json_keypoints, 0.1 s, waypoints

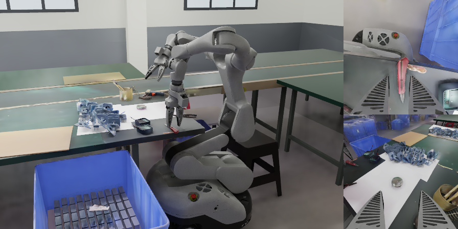R 326 -404 169, 60 43 -67, 58 -81 0, 94. L 359 106 31, 2 -14 -99, 98 19 -1, 53. Camera 921 1627 682, -32 -88 -34, -94 34 0
{"right": {"points": [253.6, -455.4, 249.7, 292.9, -357.1, 169.4, 359.2, -450.0, 169.1]}, "left": {"points": [356.6, 122.1, 149.8, 394.2, 112.4, 30.6, 322.8, 98.8, 31.4]}}

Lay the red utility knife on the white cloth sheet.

{"right": {"points": [253.6, -455.3, 249.7, 292.8, -356.7, 169.5, 359.3, -450.4, 169.1]}, "left": {"points": [360.1, 120.7, 144.0, 398.1, 111.9, 24.9, 327.1, 96.4, 25.5]}}
